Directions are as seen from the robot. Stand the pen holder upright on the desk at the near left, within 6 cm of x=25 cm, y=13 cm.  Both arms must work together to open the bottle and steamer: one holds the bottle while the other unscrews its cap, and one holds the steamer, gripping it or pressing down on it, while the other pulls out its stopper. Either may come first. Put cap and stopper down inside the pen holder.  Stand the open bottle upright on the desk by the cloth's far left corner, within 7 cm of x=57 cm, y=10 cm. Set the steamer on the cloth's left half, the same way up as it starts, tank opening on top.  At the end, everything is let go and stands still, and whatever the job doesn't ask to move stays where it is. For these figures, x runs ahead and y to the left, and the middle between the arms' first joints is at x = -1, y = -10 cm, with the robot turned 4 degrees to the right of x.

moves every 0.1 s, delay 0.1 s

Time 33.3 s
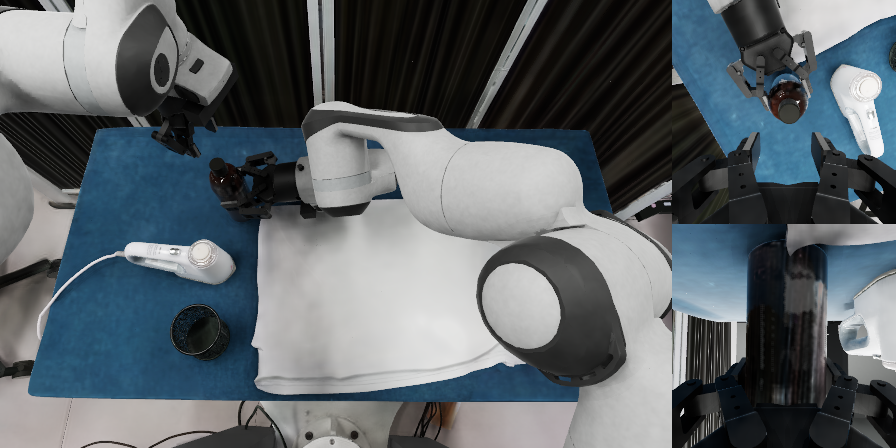C567 R442690349404529504495498400061e555596277 L442651352500600499458499409045e435553237

R486487508502502505490 L500509498
R488487508502502505490 L500505499
R490487508502502505490 L500503499
R491487508502502505490 L500502499
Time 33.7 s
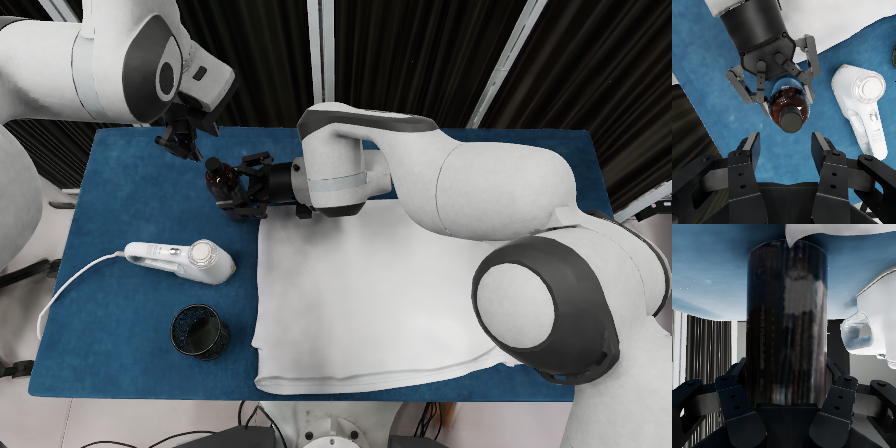C567 R441690350404528504495498400061e554596277 L442653351500600499458499409045e435553238

R491487508502502505490 L500502498
R492487507502502504490 L500502498
R494488506503501503490 L500502498
R497489504503500502490 L500502498
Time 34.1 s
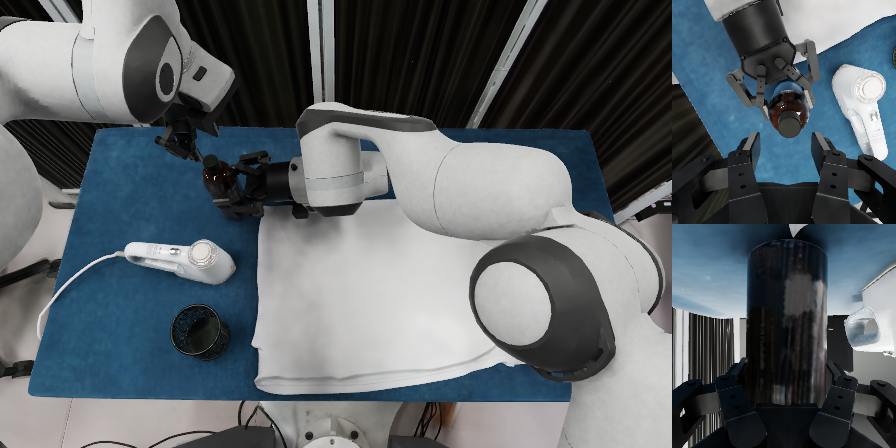C567 R439689351404526505494497400061e554598278 L442653351500600499458499409045e435553238

R500492502
R501495500
R502497499
R502498498
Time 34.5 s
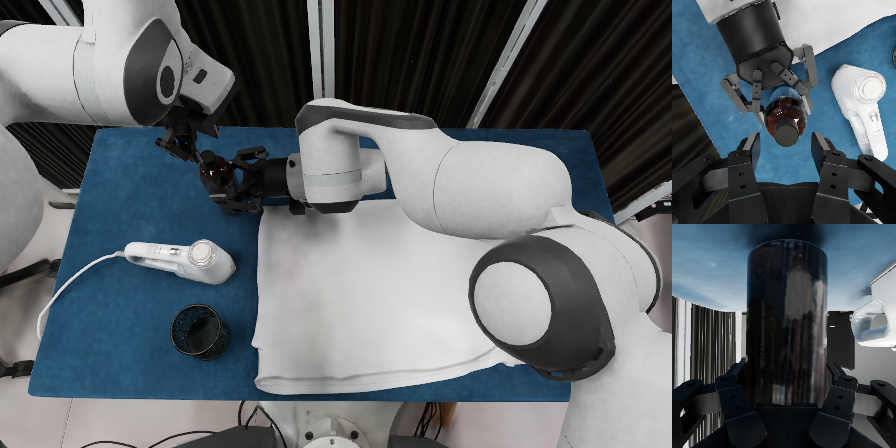C567 R438687352403525506493500400061e554598278 L442654351500600499458499409045e435553238

R502498498
R502498498
R502498497
R502498497
R502498497
R502498498
R502499498
R502499497
R501499497
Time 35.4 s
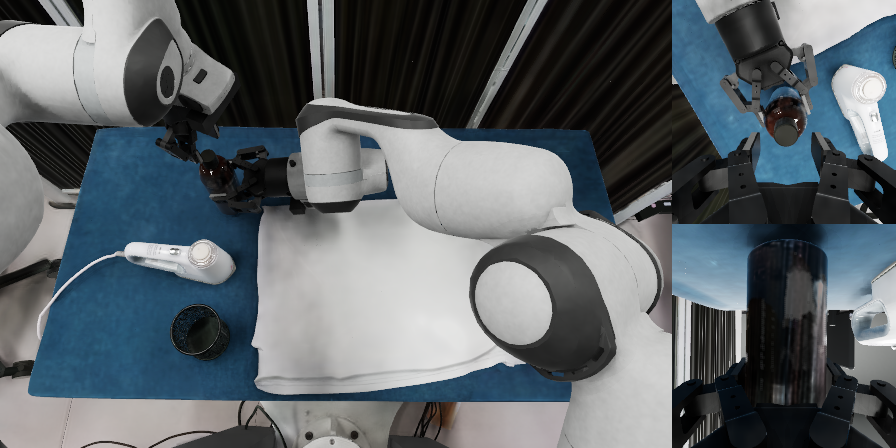C567 R439687352403524506494500400061e554598278 L442654351500600499458499409045e435553238

R501500497
R501499498
hold
hold
hold
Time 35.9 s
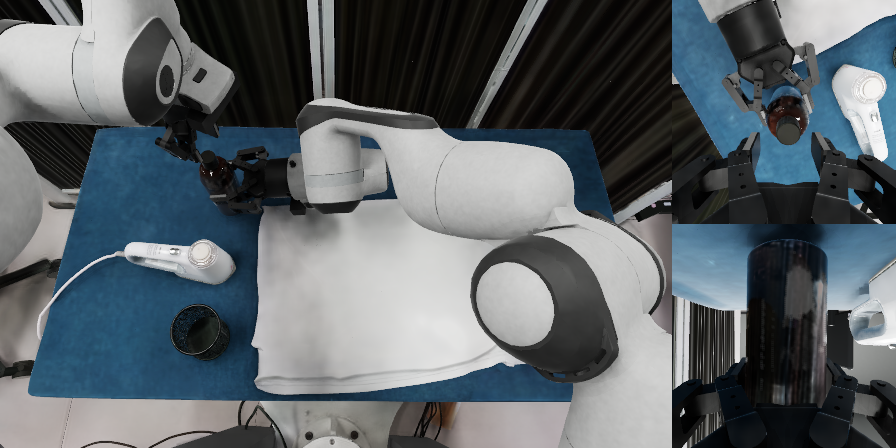C567 R439687351403524506494500400061e554597277 L442653351500600500458500409045e435553238

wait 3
L500503500
L499507499
L498515499
L497521499
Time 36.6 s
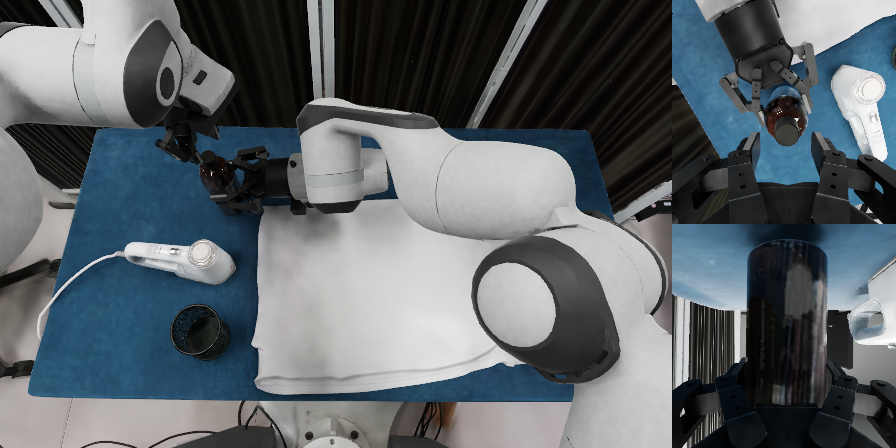C567 R439687351403524506494500400061e554597277 L442654351500600499458499409045e435553238

L497523500
L498523501
L499519504
L500515506
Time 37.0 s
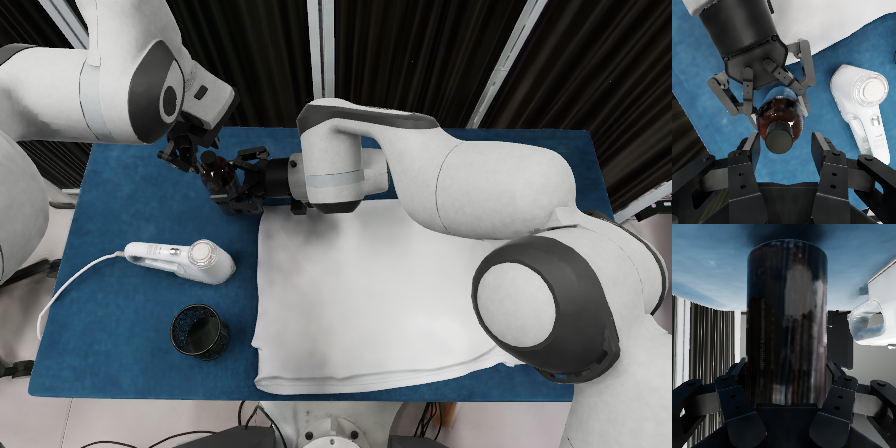C567 R439687351403525506494500400061e554597277 L441659349500600500458500409045e435553238

L501511507
L501508507
L501507507
L500506507
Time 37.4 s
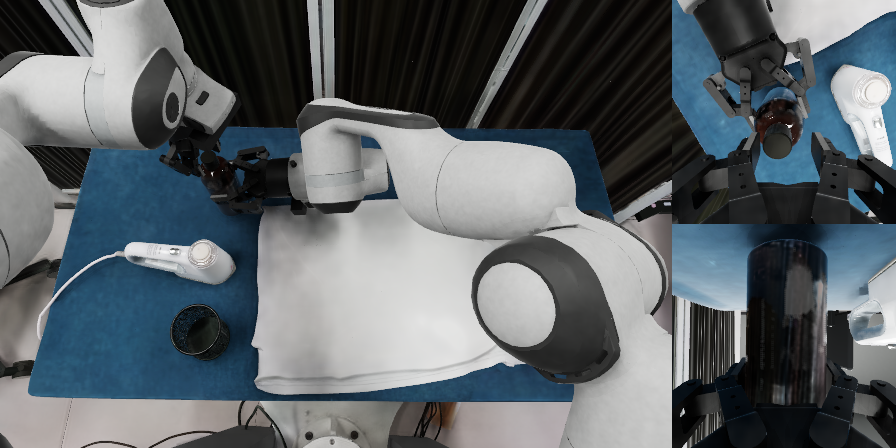C567 R439687351403525506494500400061e554597277 L441661349500600500458500409045e435553238

L500506507
L500506507
L500506507500500500460
L500504506500500500460
L500502505500500500460
L499501501499500500472
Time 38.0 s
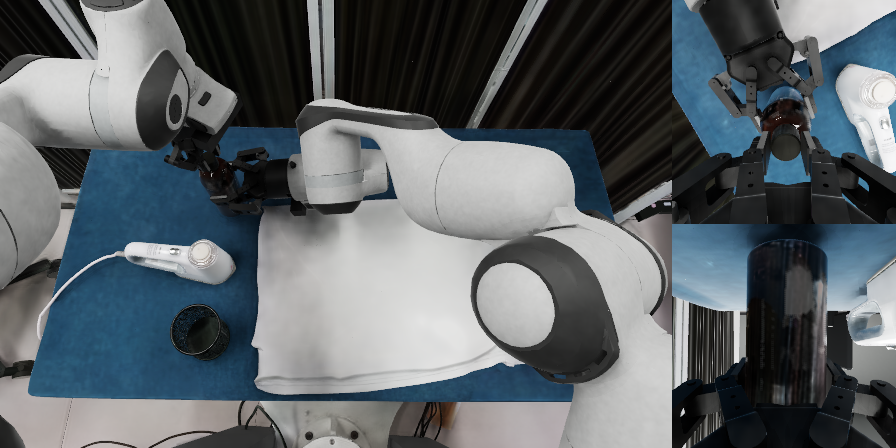C567 R439687351403525505494500400061e554597277 L441663350500600500458501409026e435554240

R500498502 L499499501499500500474
R499498502 L499499501499500501474
R499498502 L499499501499500501474
R499498501
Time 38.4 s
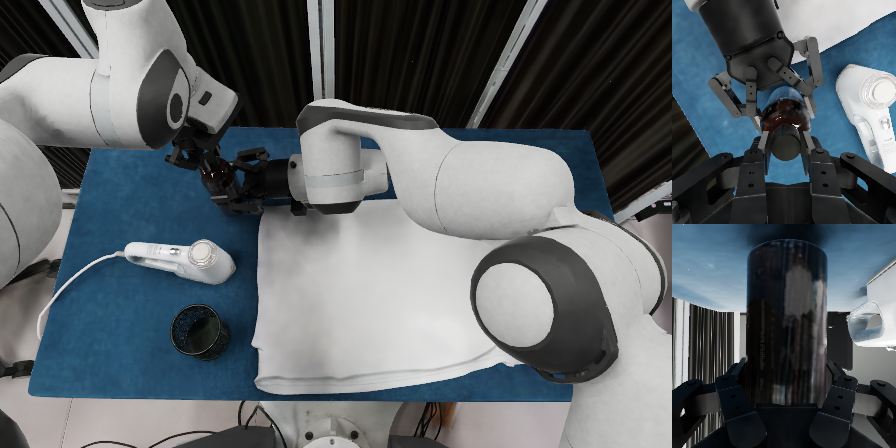C567 R439687351403525506494500400061e554597277 L442663350500600500458500409026e435554240

hold
hold
hold
L499500499500493501490
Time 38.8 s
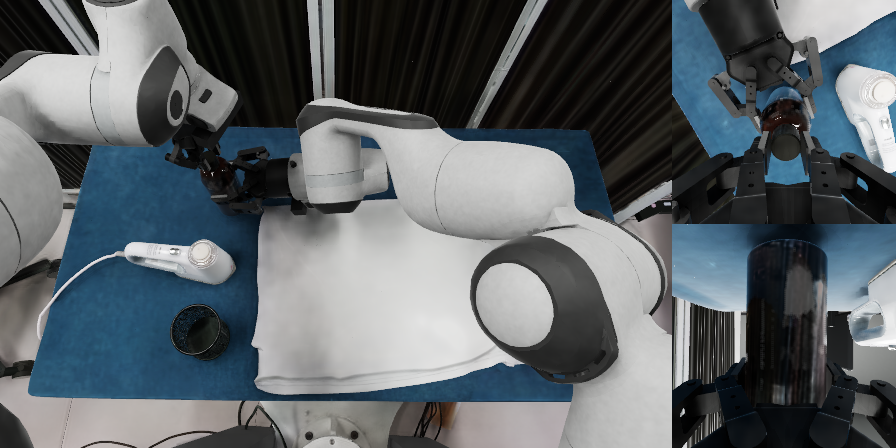C567 R439687351403525506494500400061e554597277 L442663351500600500458500409026e435554240

L499500499500486501490
L499500499500468501490
L499500499500453501490
L499500499500440501490
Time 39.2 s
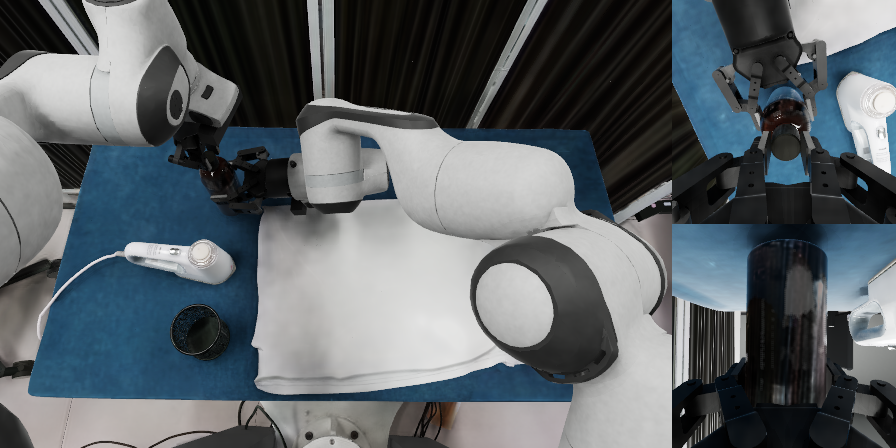C567 R439687351403525506494500400061e554597277 L442662351500600500475500403026e435554241

L499500499500434501490
L500500499500431500490
L500500498500430500490
L501499498500429500490
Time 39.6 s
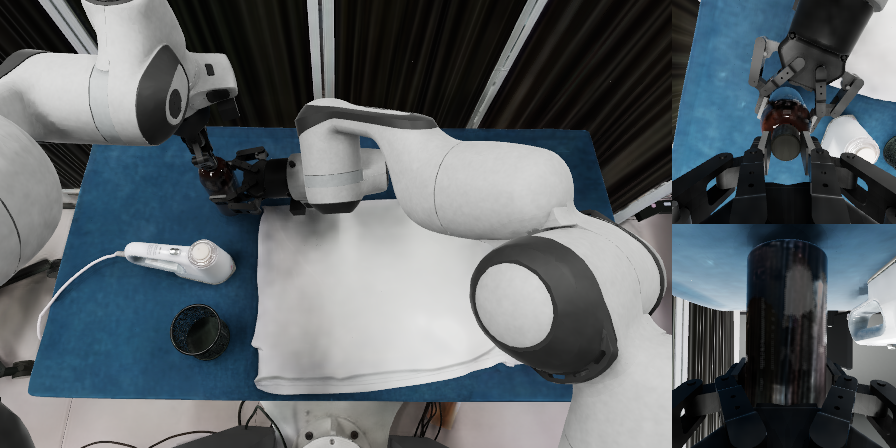C567 R439687351403525505494500400061e554597277 L441662351500600500548500412026e435554241

R502501501 L501499498500429500490
R502501501 L502498498500429500490
R502501501 L502497497500429500490
R501500501 L502495497500434500490
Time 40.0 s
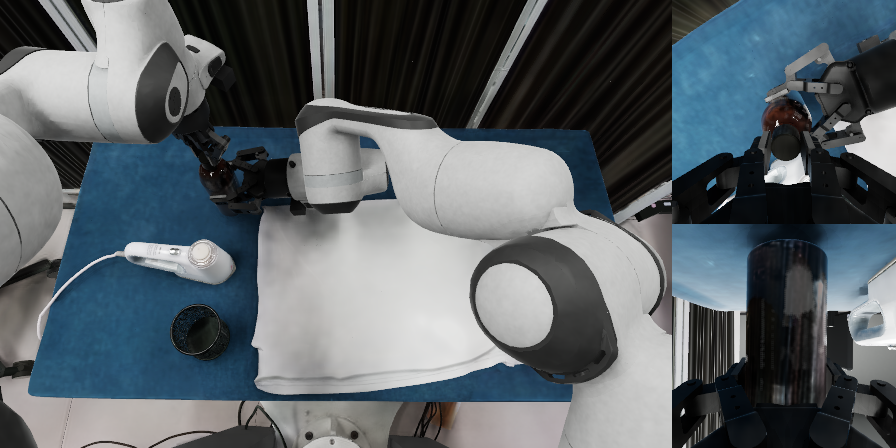C567 R439687351403525506494500400061e554597277 L441661351500600500594500467026e435554240

L502492496500438500490
L502484496500454499490
L502476496500468499490
L503474496500482499490
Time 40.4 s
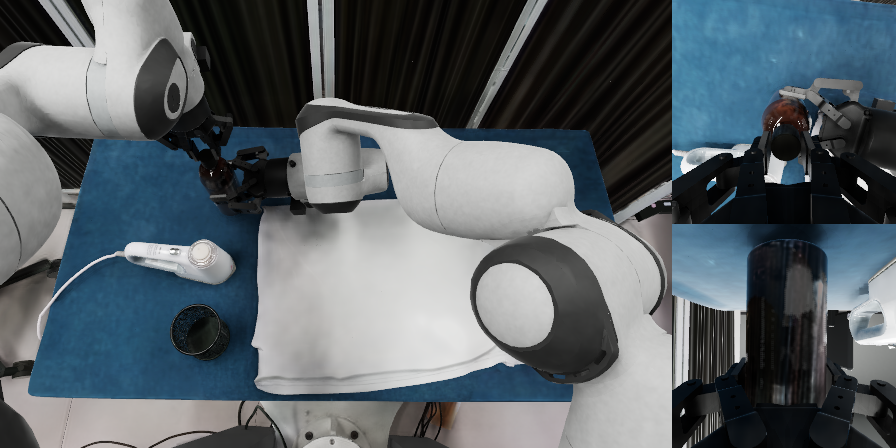C567 R439686352403524506494500400061e554597277 L441660352499600499598501517026e436554240

R501502500 L504474495501489499490
R501502499 L504480495501494499490
R500502499 L503485494501495499490
R500502498 L503490494501496499490
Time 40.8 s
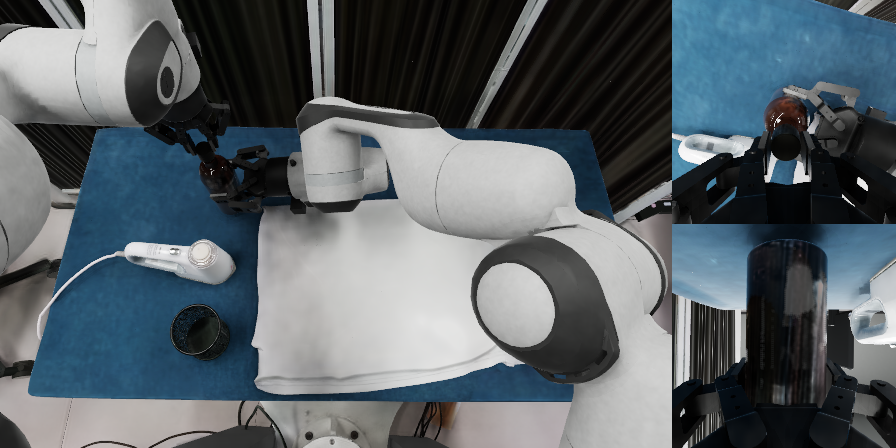C567 R439686352403524506494500400061e554597277 L441655352499600499597501523026e435554240

R500502498 L504492493501496499490
R500502498 L505492493501497499490
R500502498 L505492493501497499490
R500502498 L505493493
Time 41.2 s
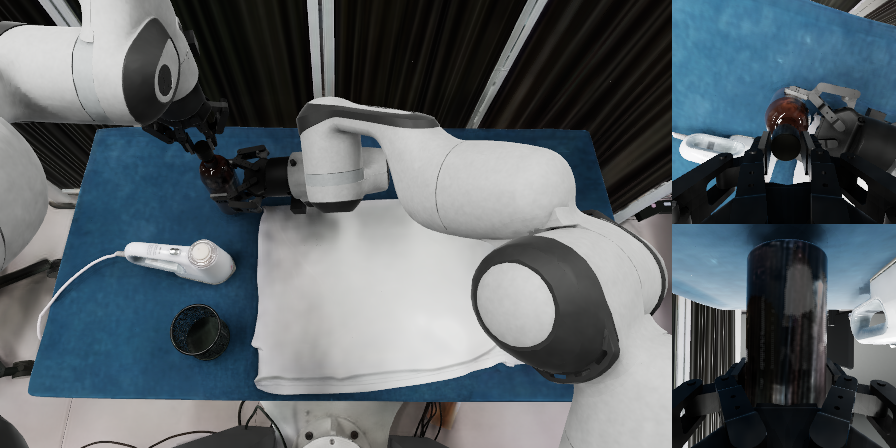C567 R439686352403524506494500400061e554597277 L441655352499600499597501524026e435554239

R500502499 L503495493
L502498494
L500501495
L500502497
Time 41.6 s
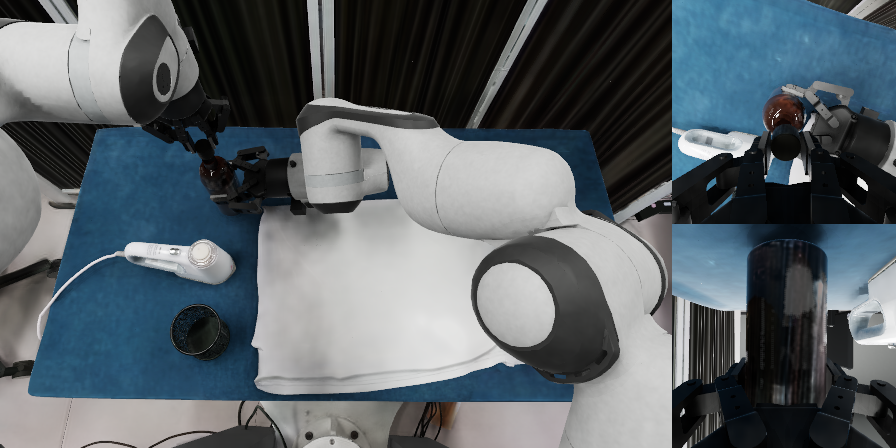C567 R439687351403524506494500400061e554597277 L442653351500600500597500526026e435553237

L500502499
hold
L501501502
L501500503
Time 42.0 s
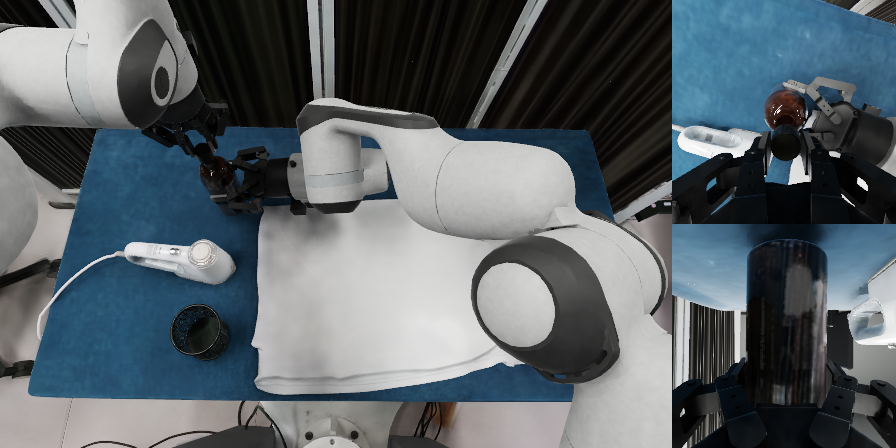C567 R439687351403525506494500400061e554597277 L441653350500600499596500526026e435553237

L500500503
L500500503
L500500502
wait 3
R499502500 L500501495
R499503500 L499500490500502500490
R499506500 L499502479500508500490
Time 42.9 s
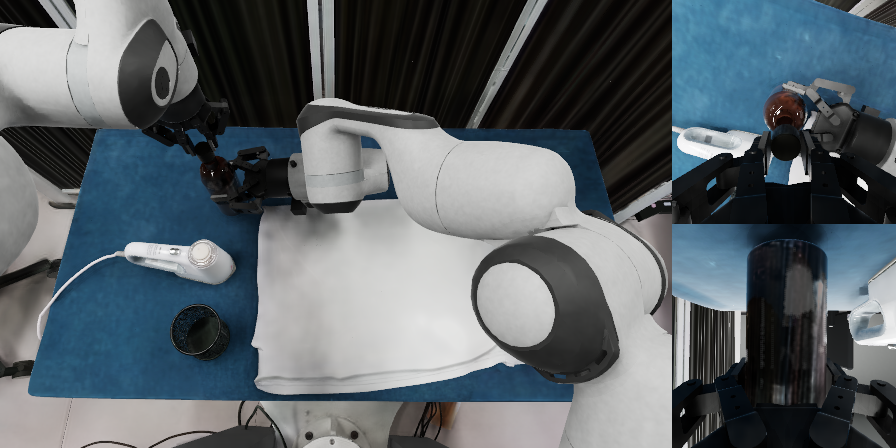C567 R439687351403525506494499400061e554597277 L442653350500600500596500526026e435552236

R499509500 L498503468499514499490
R499511501 L497506454499524499490
R498513501 L495508444499532498490
R498511502 L494512438499541497490
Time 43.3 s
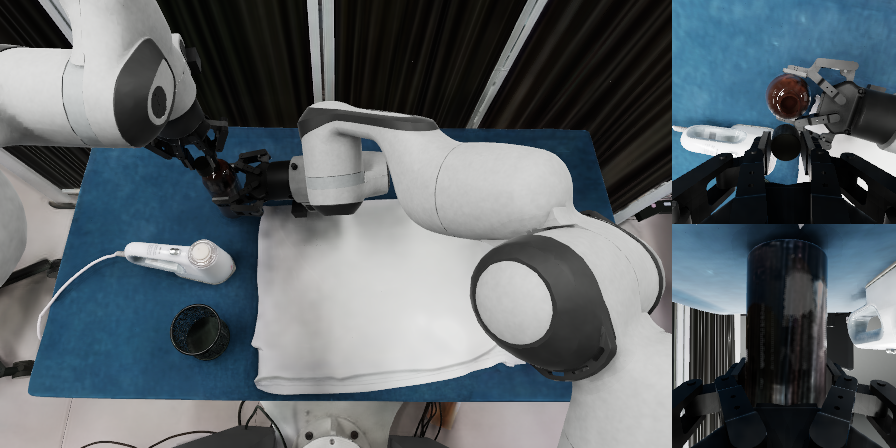C567 R440689351403525506494498400061e554598278 L441655343501600498599499512026e434551231

R497509503 L493515435499548497490
R497506504 L492517435499552497490
R497506503 L492519436498554497490
R497506503 L492519437498555497490
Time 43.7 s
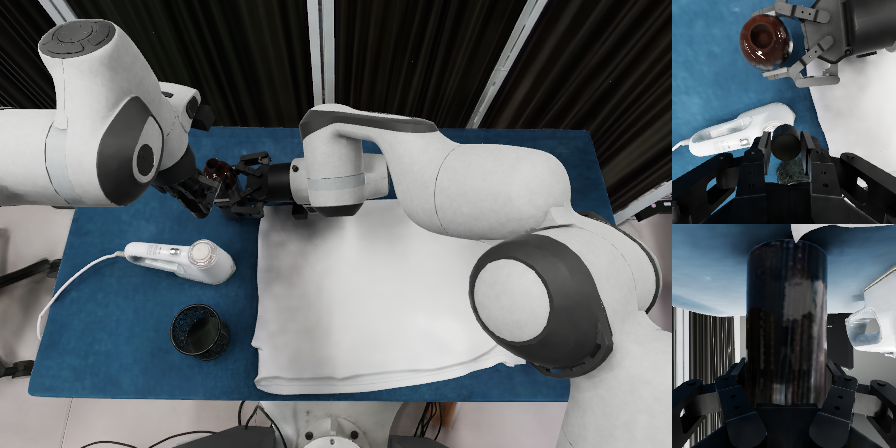C567 R440690351403524505494497400061e554599278 L440661322504600493591493460026e430549218

R497506503 L492520439499556497490
R497506503 L491519440499556498490
R498506503 L491519440500556498490
R499506503 L491519441500553498490
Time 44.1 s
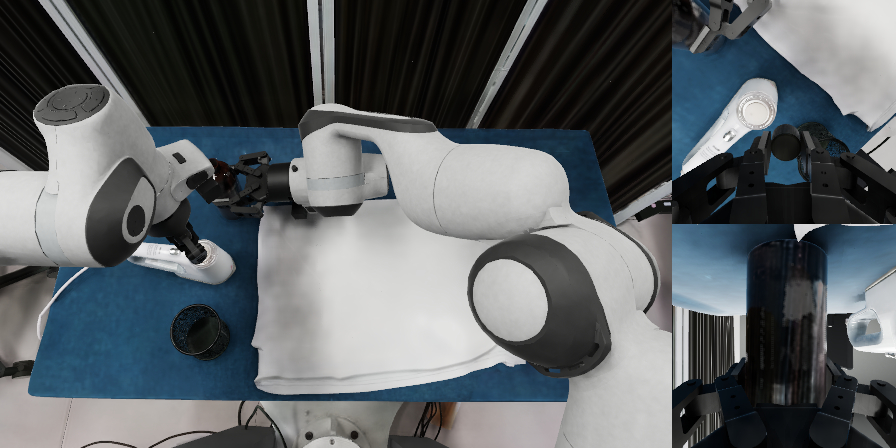C567 R439690351403524505494498400061e554599278 L439667307505599488561487422026e427548209

R500506502 L492519443500550498490
R501506502501501499525 L492519449501542499490
R502506501501501499525 L493518455501535499490
R502506501500501499525 L493516465502525500490
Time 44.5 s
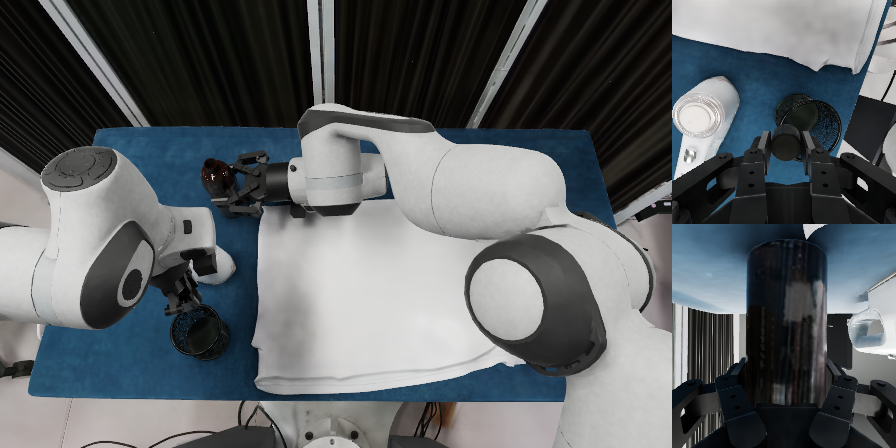C567 R438690351403523505494500400063e554600279 L438674290503599484519484403026e423549200

R502505501500501499519 L494514473502518501490
R500498501500501500508 L494510483502511502490
R498493501 L494506490502508502490
R498491501 L493502496502506502490
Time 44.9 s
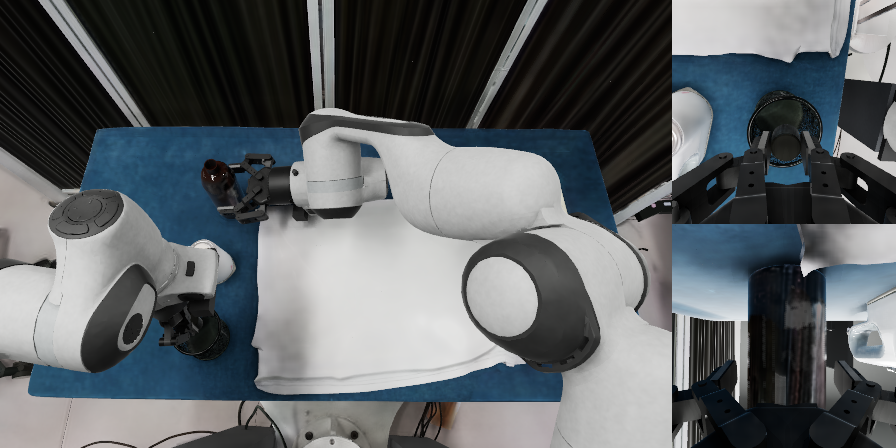C567 R439694351403525506494500400085e554601279 L438680281502599484504484401026e421551194

R498491500 L493500499502505502490
R499493499 L493498501501504502490
R501495498 L492498501501504502490
R502497498 L492498501501504502490
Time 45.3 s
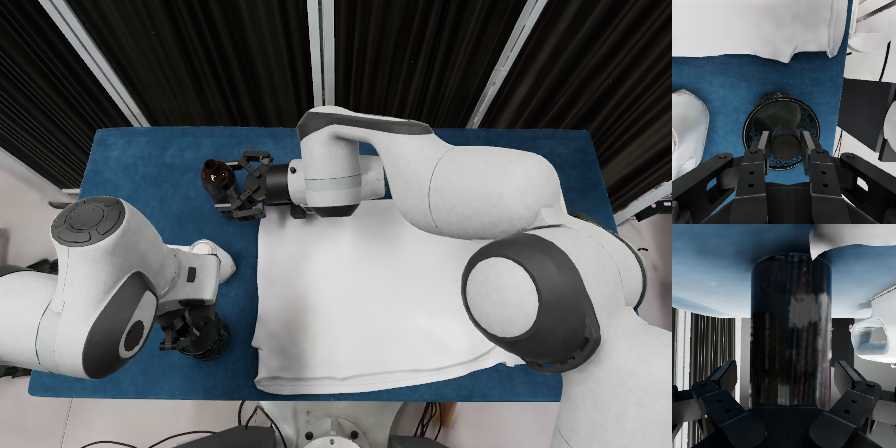C567 R438693352403524506494500400085e553601279 L438680281502599484504484401026e421551193

R503497498 L492498501501504502490
R503498498 L494498501501503502490
R503498498 L496498500
R503499497 L498498500
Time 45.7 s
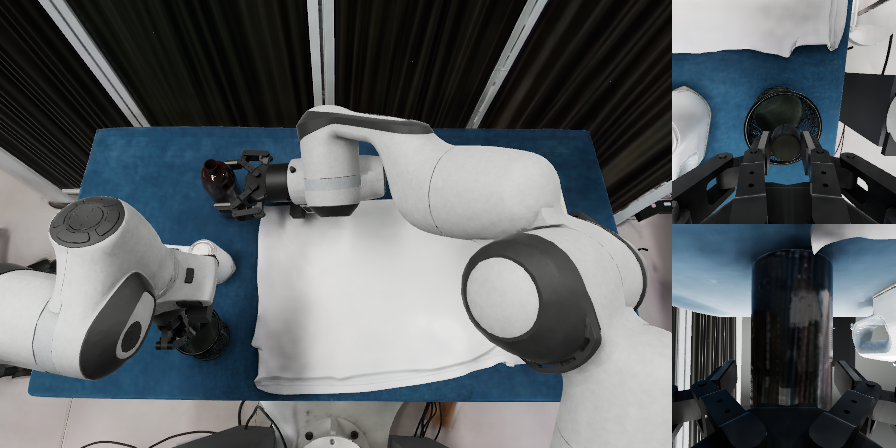C567 R438692352403524507493500400085e553601279 L436680281500599485501485401026e421551193

R503500497
R503500497
R502500498 L500500498
hold
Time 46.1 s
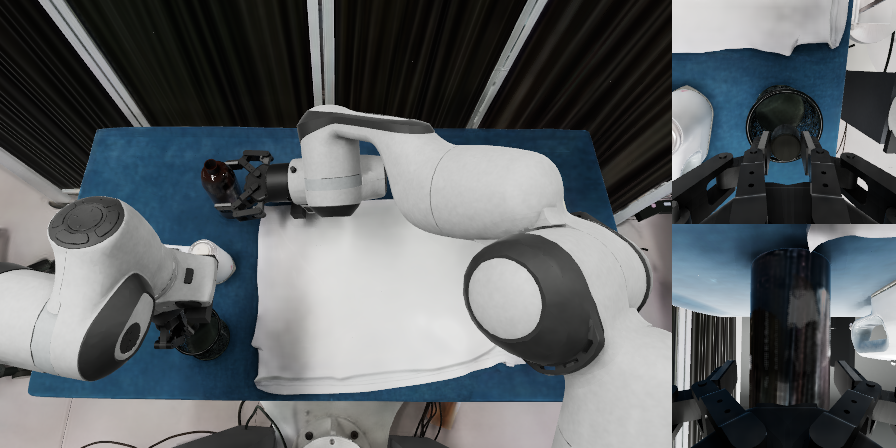C567 R439692352403524507493500400085e554600279 L436679281499599486501486401026e420551192

hold
hold
hold
hold
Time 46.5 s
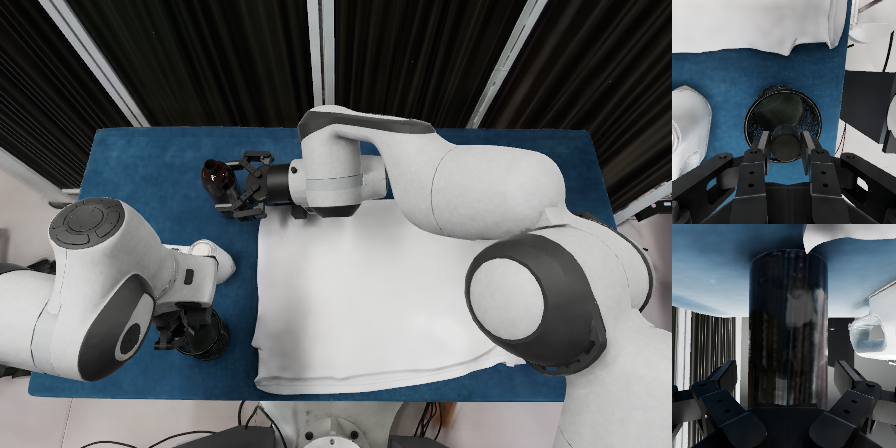C567 R439692351403525507493500400085e554600279 L436680281499599486501486401026e420551192

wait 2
L500504500
L500508499
L499520497
L499530497
L498537497
L497541497
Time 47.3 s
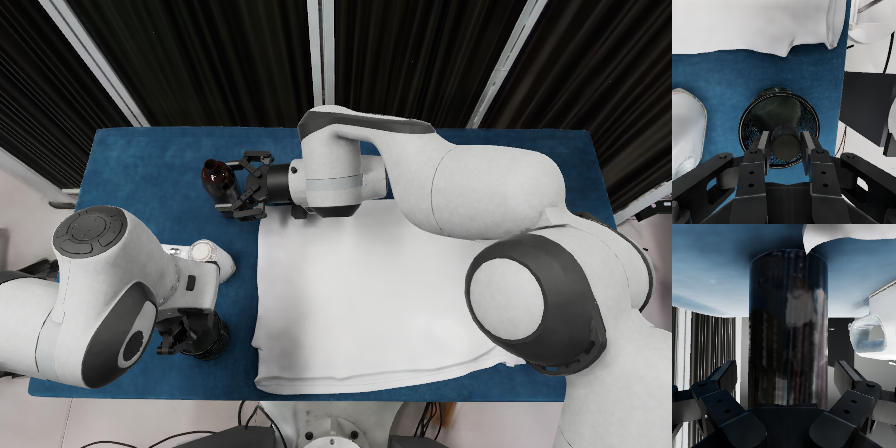C567 R439692351403525507493500400085e554600279 L436683279500599486500486401026e421551193

L496537499
L496531501
L496524503
L497518504
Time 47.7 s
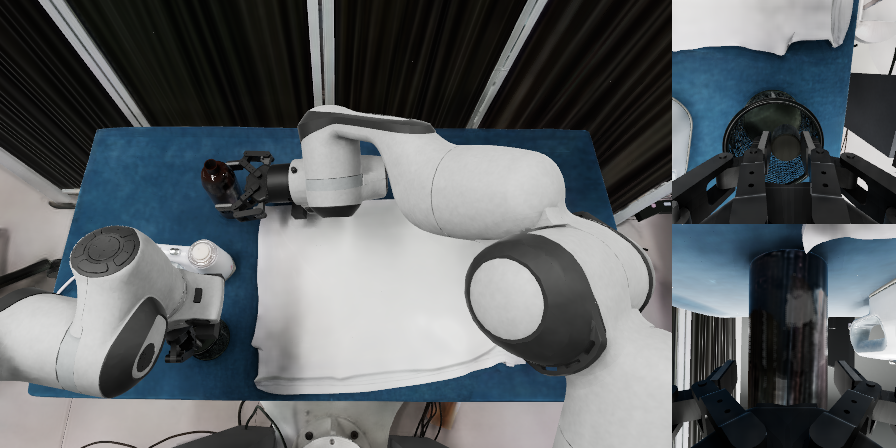C567 R439692351403525507493500400085e554600279 L436691278500599486501486401026e422549200

L497513505
L498510505
L498508505
L498508505
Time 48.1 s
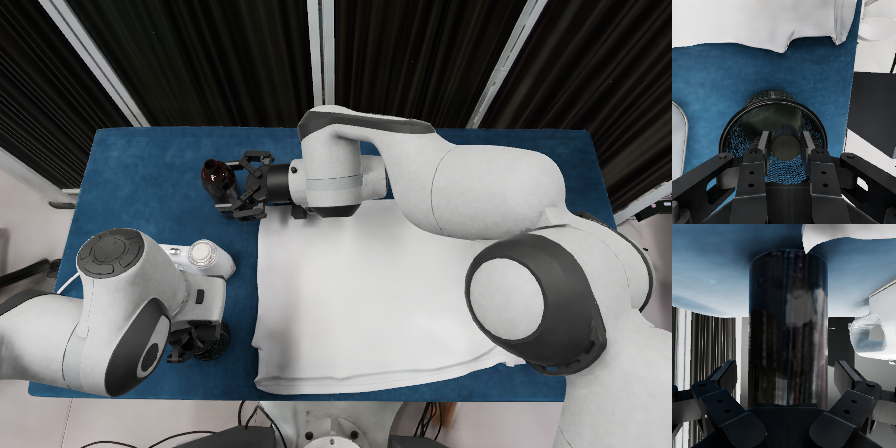C567 R439692351403525507493500400085e554600279 L436693277499599485501485401026e423549204

L498508505
L498507504
L499506503
L500503503
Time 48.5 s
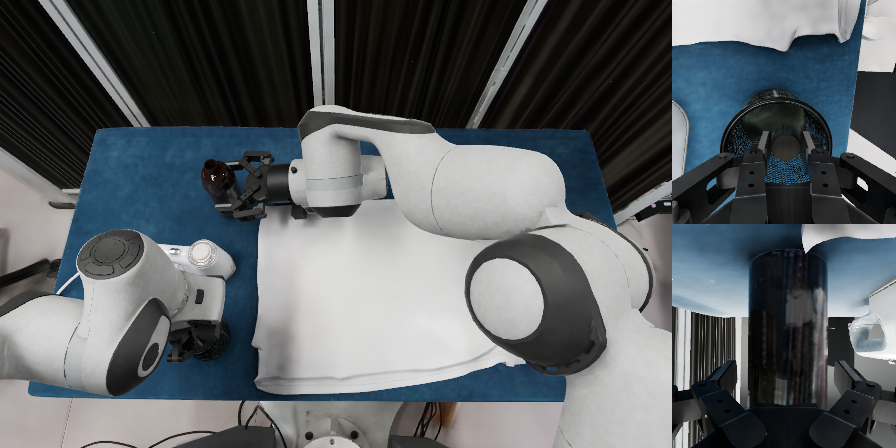C567 R439692351403524506493500400085e554600279 L436694278499599486501486401026e424549205

L500500503
L500498503
L501497502
L501498501
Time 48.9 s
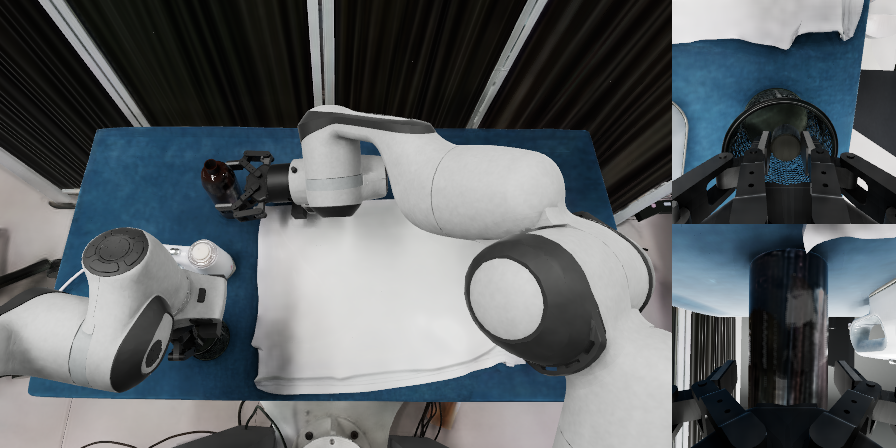C567 R439692351403524506493500400085e554600279 L435695279499599485501485401026e425549208

hold
L501499498
L501499498
L501499498
L501499498
L501499498
L501499498
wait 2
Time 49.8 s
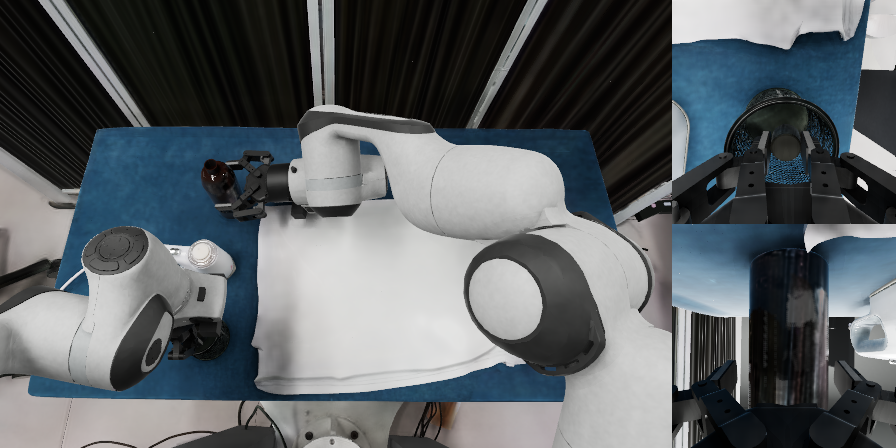C567 R439692352403525506493500400085e554600279 L435695279499599485501485401026e425549208

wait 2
R502500499 L501499500500500499514
R504500499 L501499500500500499505
R511498498 L501499500500500499505
R517496496
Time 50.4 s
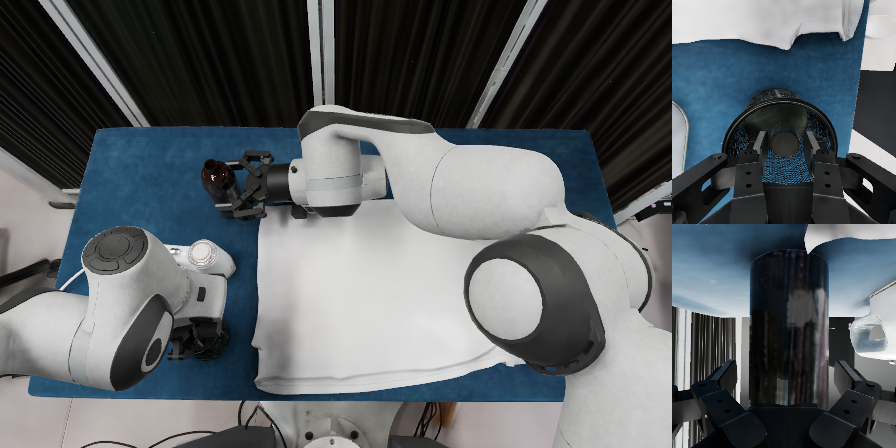C567 R439692352403525506493500400085e554600278 L435695279499599485501485401032e425549207

R528492494501498499500 L500494501
R538489491502497498500 L500490501
R548487487506492494500 L500479504
R553486482510487491500 L500470507
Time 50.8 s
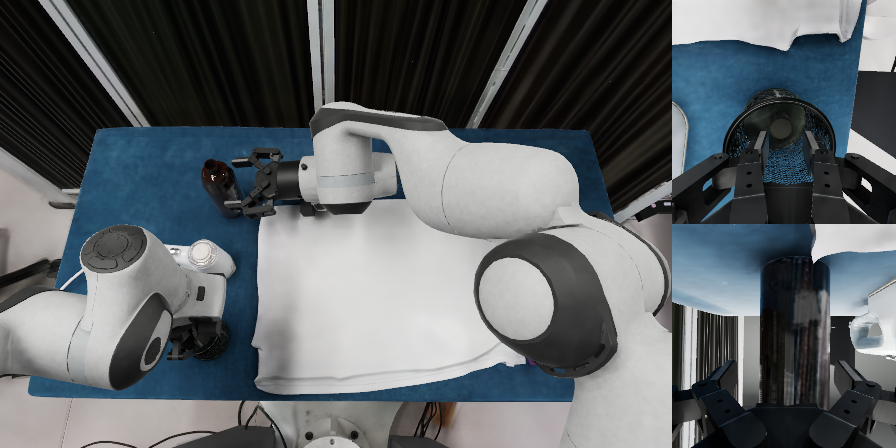C567 R445690353403524506494501400085e556597277 L436694278499599484501484401031e424549206

R555485478515481485500 L497459515502501499500
R554485476518477481500 L495452522502501498500
R552485475521474478500 L490453531503501494500
R550485474523472477500 L484457538503501491500
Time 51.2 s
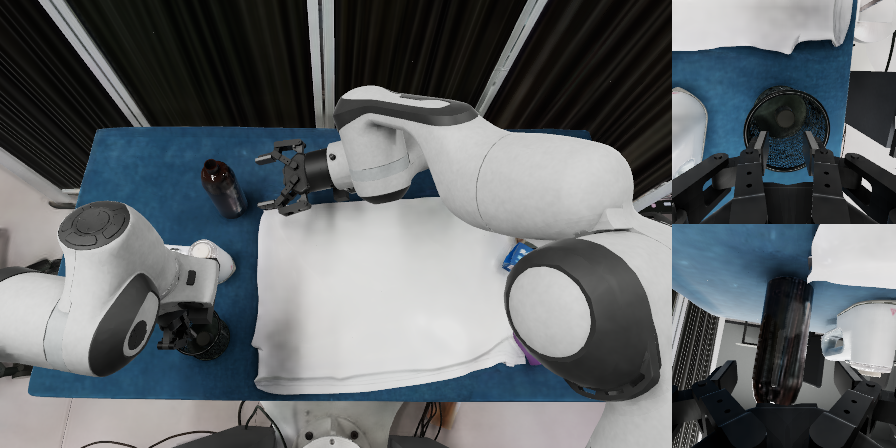C567 R463686350408539492516518403085e560587272 L435681284502599485499485401031e421550198

R549486474524472476500 L475470544503502486527
R549489474524472476500 L469482548503503483527
R549490475525471477500 L465496549503503480525
R550491475525470477500 L461508549502503480511
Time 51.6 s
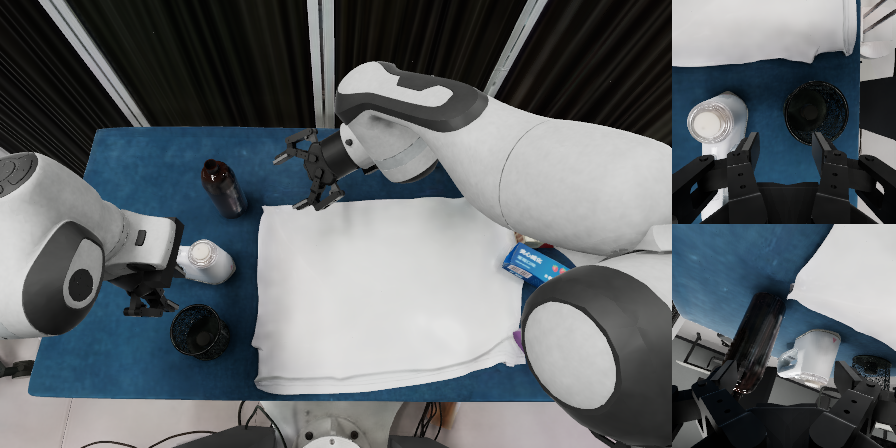C567 R476680345425563481547532418085e558576263 L430670296523597491494492400058e418551199

R552492476526469477500 L458519548501504481500
R553492476526469477500 L456525547500505483500
R553492476526468478500 L456531544499505486500
R553492476525468478500 L456535541499505489500
